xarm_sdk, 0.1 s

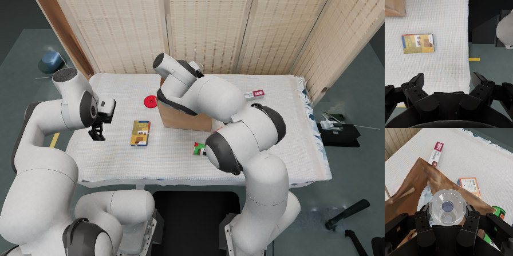R 575 -23 248, 17 -57 -80, -86 -48 16, 55. L 306 378 319, 2 -1 -100, -100 -2 -2, 85. Camera -122 -13 1114, 50 3 -86, 8 -100 0
right.set_servo_cartesian([575.3, -22.8, 248.1, 168.4, -35.2, -53.9])
right.set_gripper_position(553)
left.set_servo_cartesian([306.0, 377.9, 319.1, -178.7, -0.5, -88.7])
left.set_gripper_position(849)

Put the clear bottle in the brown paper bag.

right.set_servo_cartesian([575.3, -21.8, 246.4, 168.2, -35.0, -53.6])
right.set_gripper_position(154)
left.set_servo_cartesian([305.9, 378.0, 319.1, -178.7, -0.5, -88.7])
